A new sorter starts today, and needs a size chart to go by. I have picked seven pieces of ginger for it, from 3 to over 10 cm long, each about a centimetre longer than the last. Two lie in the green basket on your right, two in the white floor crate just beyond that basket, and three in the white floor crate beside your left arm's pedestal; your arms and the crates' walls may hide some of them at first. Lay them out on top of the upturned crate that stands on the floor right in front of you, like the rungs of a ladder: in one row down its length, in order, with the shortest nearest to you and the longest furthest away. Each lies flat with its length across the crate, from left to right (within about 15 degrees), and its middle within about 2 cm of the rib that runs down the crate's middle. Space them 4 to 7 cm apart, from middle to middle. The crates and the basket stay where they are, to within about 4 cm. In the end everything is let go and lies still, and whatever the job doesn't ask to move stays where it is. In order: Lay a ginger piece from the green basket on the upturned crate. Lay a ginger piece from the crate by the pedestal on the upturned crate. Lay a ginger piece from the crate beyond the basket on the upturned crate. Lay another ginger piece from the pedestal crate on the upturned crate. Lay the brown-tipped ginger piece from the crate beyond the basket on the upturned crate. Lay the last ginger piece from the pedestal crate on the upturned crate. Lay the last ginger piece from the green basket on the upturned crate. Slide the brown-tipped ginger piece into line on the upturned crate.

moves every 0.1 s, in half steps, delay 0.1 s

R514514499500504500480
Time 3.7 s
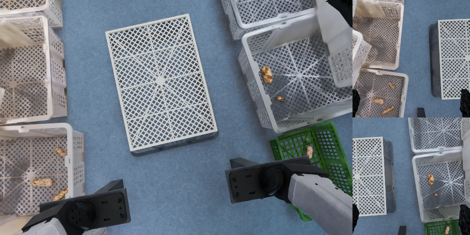C584 R553562297494587550599498516094 L418564270488588546598503519094

R531528496500508500480
R552544493500514500490
R563544491506516499500
R562538493511516498500
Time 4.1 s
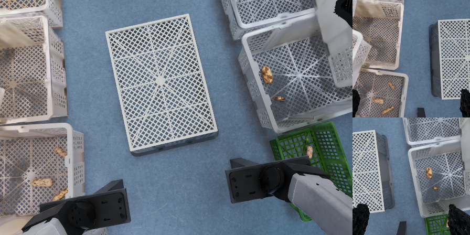C584 R559570297497589545600498509075 L418564270488588546598503519094

R560538495513514498500
R557536499513512498500
R559540499513512498500
R559540499513512496500
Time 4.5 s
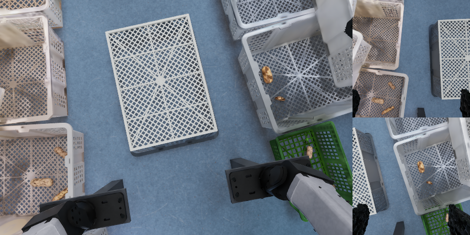C584 R570580294503590544600498497075 L418564270488588546598503519094

R558540497513514496500
R558540495513514494500
R558542495511514494500
R558542493511514494500
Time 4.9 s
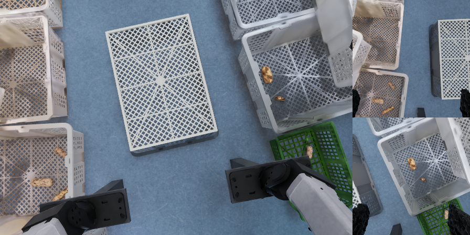C584 R579590291508590543599497486075 L418564270488588546598503519094

R557542490511516494500
R557544488511516494500
R556542486512516492500
R554544484510518492500
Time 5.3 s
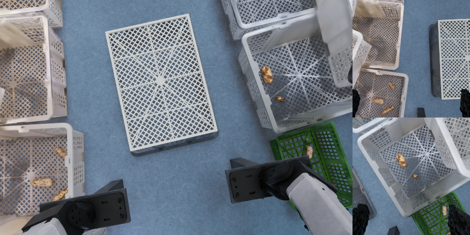C584 R589601287514590541597497475075 L418564270488588546598503519094

R552544481510518492500
R555544478510518492500
R556546474508520489500
R554548472506520489500
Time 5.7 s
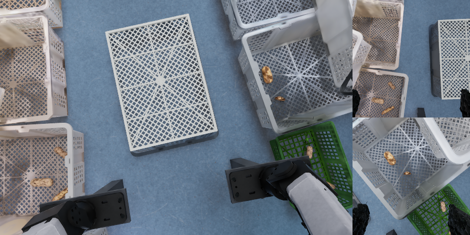C584 R596611282519590538593496463075 L418564270488588546598503519094

R550548471506520489500
R553550467504522489500
R554554463502522490500
R554556461502522490500
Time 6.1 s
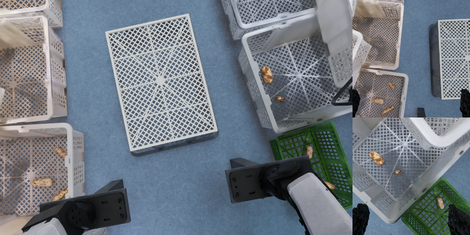C584 R602621276525590537588495452075 L418564270488588546598503519094

R552560459500522490500
R551558457500522490500
R551558457498522489500
R551556455498524489500
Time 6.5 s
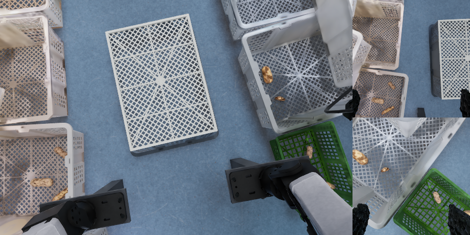C584 R608632268530590531580494441075 L418564270488588546598503519094

R550558452498524489500
R548558450498524489500
R548558450498524489500
R548556450498524487500
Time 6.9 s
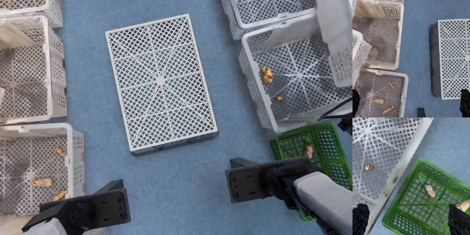C584 R613643260534591525572492431075 L418564270488588546598503519094

R550554450498524487500
R548554448498526487500
R548556448498526487500
R547556446498526487500
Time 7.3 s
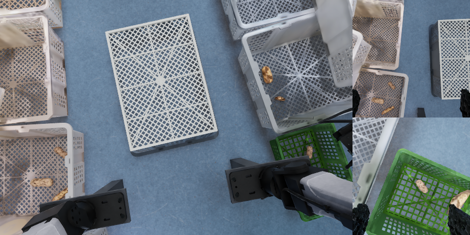C584 R617654252537591518562490422075 L418564270488588546598503519094

R545556445496526487500
R543554443496526487500
R541554443496526487500
R538556440498528489500
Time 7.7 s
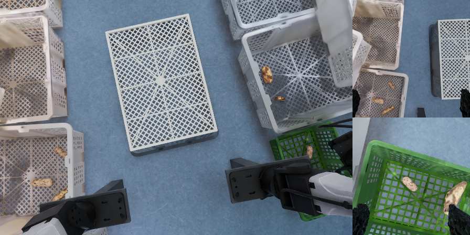C584 R621665243539591511552488415075 L418564270488588546598503519094

R538556440498528489500
R541554443496528487500
R544552441497528485500
R540552440497528485500
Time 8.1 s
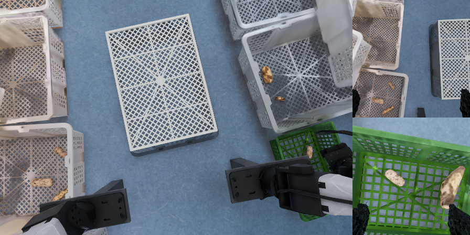C584 R621675235538592505542487410075 L418564270488588546598503519094

R530554436496528487500
R522554437496528489500
R515548442496524489500
R512540449496522489500
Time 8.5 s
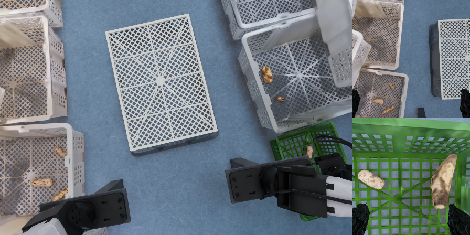C584 R623687225540592497528485405075 L418564270488588546598503519094

R510534455496518491500
R512522468498514491500
R509518471498512491500
R503516474497510493500
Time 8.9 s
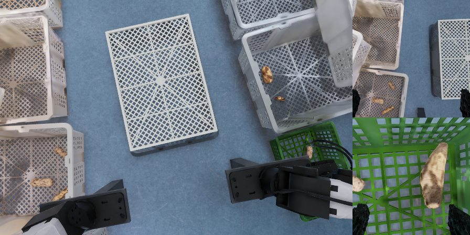C584 R623693220542591493520484403075 L418564270488588546598503519094

R498518477499510496500
R500516478498508498500
R502514480498508498500
R501516482498506498500
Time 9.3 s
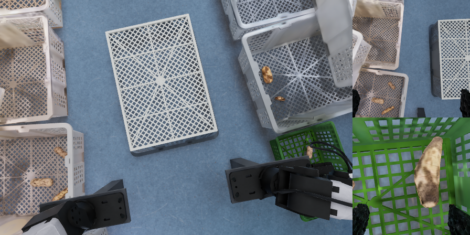C584 R622695217542590492516484403075 L418564270488588546598503519094

R495518483498506498500
R493516484498506500500
R496510487
R504504491
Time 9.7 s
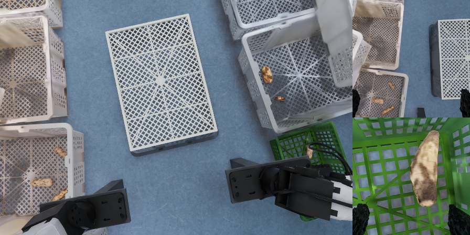C584 R621697216542590491514484402075 L418564270488588546598503519094

R504504491
R501504492
R500504492
R499504494
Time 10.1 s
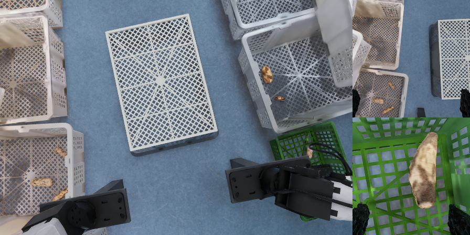C584 R622697215543590490513483402075 L418564270488588546598503519094

R497504495
hold
hold
hold
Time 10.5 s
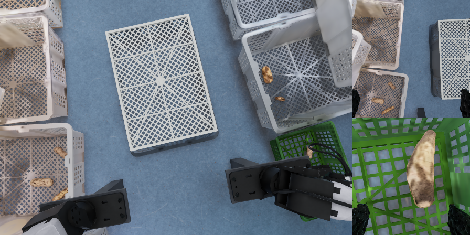C584 R621698215543590490513483402075 L418564270488588546598503519094

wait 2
R511506484500512500494
R522514470500522500494
R524522470500524500500
R507532483503520507500
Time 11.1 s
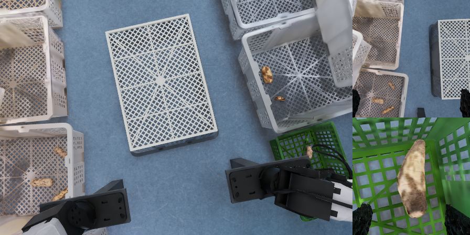C584 R626698212546588486507481402069 L418564270488588546598503519094

R489538496504512511500
R484540501504508513500
R486536501504506511500
R489532502504504511500
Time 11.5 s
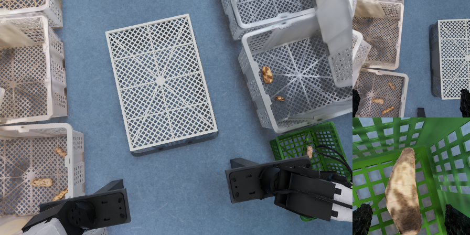C584 R629702210545588484501481402069 L418564270488588546598503519094

R489530502504502511500
R489528502502502511500
R486528501502502511500
R486528501504502511500
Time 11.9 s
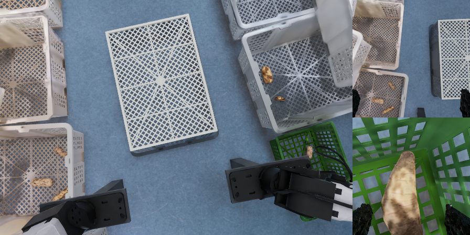C584 R631706209545588483501481402069 L418564270488588546598503519094

R483524503504502511500
R485524503504502509500
R485524503502502509500
R483522505502502509500
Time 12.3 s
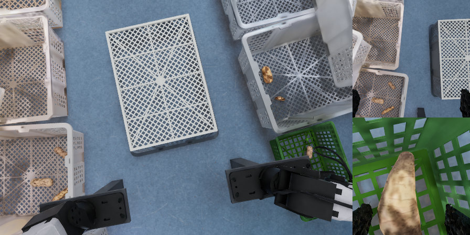C584 R632708209545588483501481402069 L418564270488588546598503519094

R483516505502502509500
R485512505503502507500
R487512506503502507500
R485512505503502507500
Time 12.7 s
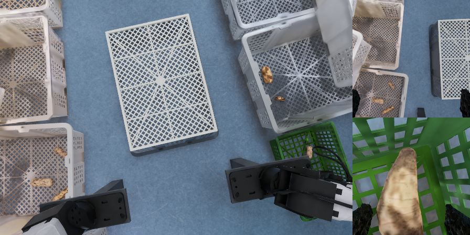C584 R631710209544588483501481402069 L418564270488588546598503519094

R487508504503502507500
R489506504503502507460
R489506504503502507460
R489506504503502507460
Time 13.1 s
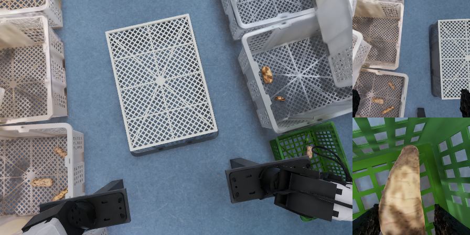C584 R631710209544588483501481402045 L418564270488588546598503519094

R489506504503500507460
R489506504503500507460
R491504502501500504460
R491504502
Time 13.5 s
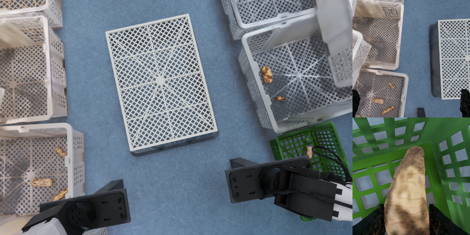C584 R631710209544588483500481402040 L418564270488588546598503519094

R491504502
R491504502
R491504502
R493504503
R493504503
R498484502500500500490 L494510497500494500460
R504464501500500498490 L489522496500488500460
R495436507500494498490 L485532493500484500480
R488410510499488496490 L481528494504480503500
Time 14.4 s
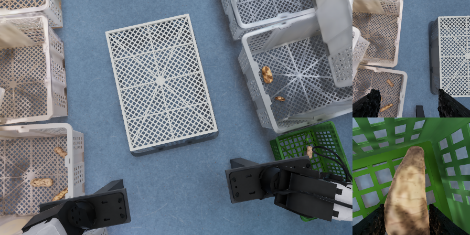C584 R629710209541590484500482402040 L418567270489590543598502521055

R498404510498486489490 L476516496507480505500
R519400516497474485490 L472514495509478508500
R532398524497464483490 L468516496507476507500
R533398531499460484490 L469520494507476507500
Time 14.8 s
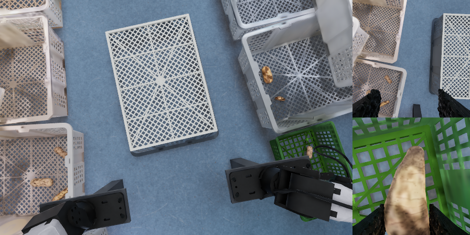C584 R623698211538592486505482402040 L417573268487590541596501528055

R537402543499454486490 L468522496505474505500
R536408556500450488490 L467524494505472505500
R533420561500452490490 L469518494505474507500
R528424570502450490490 L469522492505474507500
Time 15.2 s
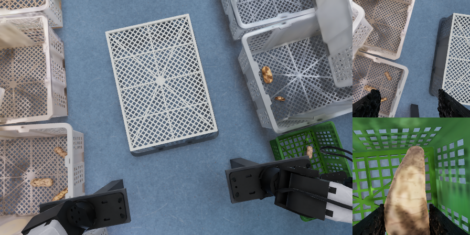C584 R625685215541591492521482404040 L414579267483591538593502538055

R518428577501448492490 L469524492505474507500
R513438570501452492490 L469520490505476507500
R506438574501452492490 L467522490503474507500
R502440578503450493490 L466526487503472507500
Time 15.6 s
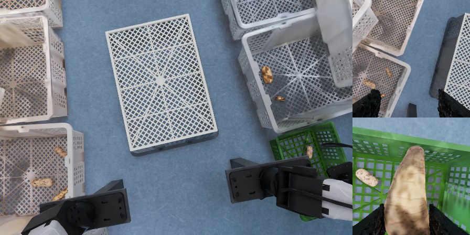C584 R625677224541591501541483410040 L411585265479592534588502547055

R492438586503446493490 L466536484501468504500
R489438590504444491490 L465540481501466504500
R481442590504446491490 L465538481501466504500
R475446591504446491490 L465536481501466506500
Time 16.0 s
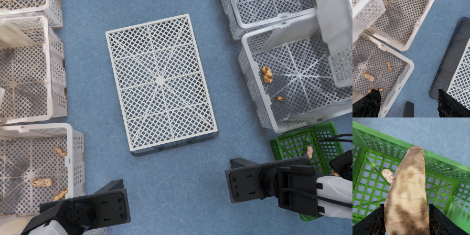C584 R623670235538592510560484422040 L408593263477593528581503558055

R469450590506446491490 L467536480499468504500
R467452589506448489490 L468538476499468504500
R463456589506448489490 L468540474499468504500
R461456588506448489490 L471542472497468504500
